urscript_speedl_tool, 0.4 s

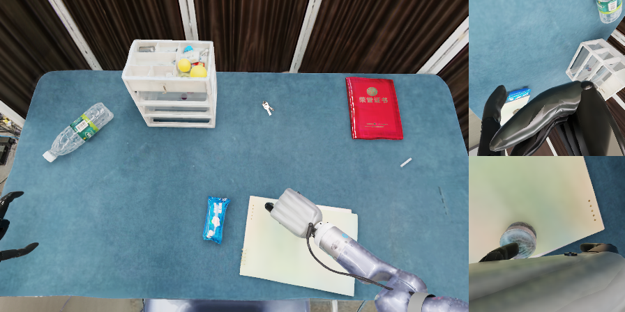R 141 775 136, 3 100 8, -82 -2 57, 80, tips -5 81 130, -13 145 142, -18 79 85, -37 77 79, -49 76 65. L -437 647 98, 53 69 50, -18 -49 86, 102, tips 18 68 139, 24 157 142, 28 79 84, 40 79 69, 58 77 63. Camera 862, 0 93 36, 100 0 0

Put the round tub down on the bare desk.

speedl(in_tool([-0.016, -0.063, 0.019, 0.01, 0.00, 0.08]), a=5) # right
rq_move(39) # right
set_thumb([0.000, 0.000, 0.000]) # right
set_index([0.000, 0.000, 0.000]) # right
set_middle([0.000, 0.000, 0.000]) # right
set_ring([0.000, 0.000, 0.000]) # right
set_little([0.000, 0.000, 0.000]) # right
speedl(in_tool([0.000, 0.000, 0.000, 0.00, 0.00, 0.00]), a=5) # left
rq_move(0) # left
set_thumb([0.000, 0.000, 0.000]) # left
set_index([0.000, 0.000, 0.000]) # left
set_middle([0.000, 0.000, 0.000]) # left
set_ring([0.000, 0.000, 0.000]) # left
set_little([0.000, 0.000, 0.000]) # left
